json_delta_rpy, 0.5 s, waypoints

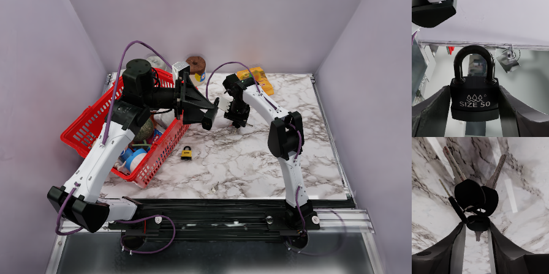R 419 -135 66, 9 1 -100, 96 -28 8, 25. L 205 29 448, 1 -100 -7, 1 -7 100, 53. Camera -147 38 932, 49 -1 -87, 0 -100 1

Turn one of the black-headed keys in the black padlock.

{"right": {"position": {"x": -4.4, "y": -2.1, "z": 17.0}, "rotation": {"roll": -0.3, "pitch": 0.5, "yaw": 0.1}, "grip": 0.00}, "left": {"position": {"x": 0.0, "y": 0.0, "z": 0.1}, "rotation": {"roll": 0.0, "pitch": -0.1, "yaw": 0.0}, "grip": 0.11}}
